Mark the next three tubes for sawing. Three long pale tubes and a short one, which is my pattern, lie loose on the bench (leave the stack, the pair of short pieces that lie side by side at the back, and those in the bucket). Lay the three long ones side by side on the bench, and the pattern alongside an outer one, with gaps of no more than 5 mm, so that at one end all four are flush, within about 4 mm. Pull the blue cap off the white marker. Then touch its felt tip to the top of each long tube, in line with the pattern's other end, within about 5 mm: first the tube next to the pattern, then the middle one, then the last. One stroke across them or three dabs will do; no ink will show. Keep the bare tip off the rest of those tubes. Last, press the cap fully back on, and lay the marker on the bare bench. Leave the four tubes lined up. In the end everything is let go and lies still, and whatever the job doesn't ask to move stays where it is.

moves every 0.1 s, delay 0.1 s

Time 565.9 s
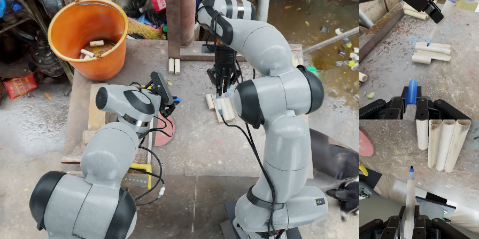C571 R543803376494557418595529514018e564704334 L500809374562574528540501408017e454688265

R497518502489510477490
R496522503491509482490
R495523503493507486490
R493522504495506490490
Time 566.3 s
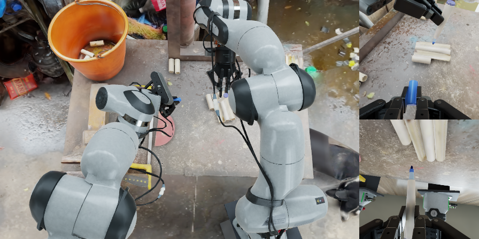C571 R544805376497550413599511503018e562710339 L500809374562574528540501408017e454688265

R491519504496506493490
R489517504497506494490
R488517503497506495490
R487515503497506496490
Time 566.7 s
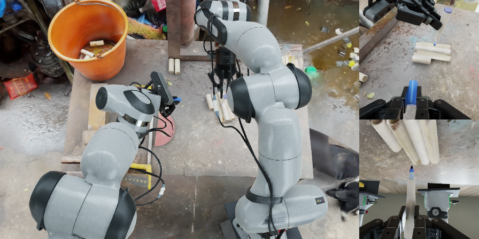C571 R545809376498547412600503499018e562715341 L500809374562574528540501408017e454688265

R486513502498505497490
R486512502498505498490
R486510502499504498490
R487509502499504499490
